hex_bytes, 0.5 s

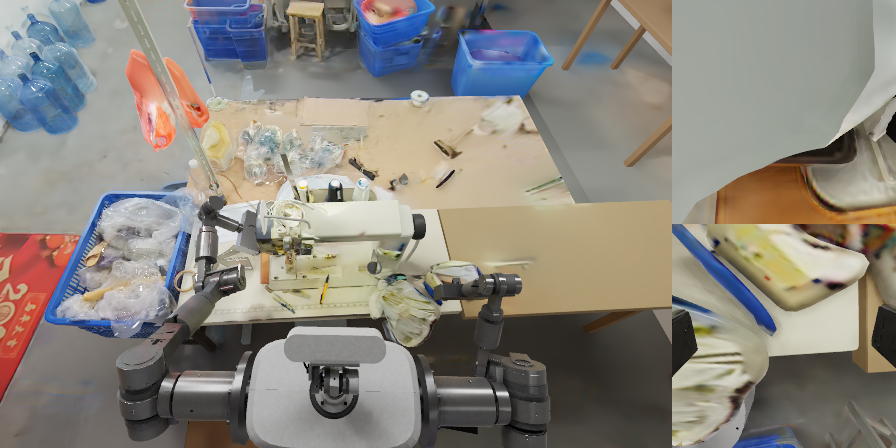R 434 1237 469, -2 97 25, 100 2 0, 94. L -223 1269 708, 78 62 -4, -4 -1 -100, 94. Camera 1316, 1 84 54, 100 -1 0

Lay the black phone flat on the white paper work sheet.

80080080080080080000C7DB7FE85B80F80F8005CE
